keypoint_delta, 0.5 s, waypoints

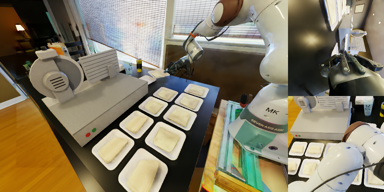R 171 378 842, -88 31 -37, -29 -95 -12, 9. Camera 473, -2 59 80, 100 4 0

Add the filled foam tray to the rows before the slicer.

R550510523538499442542508439
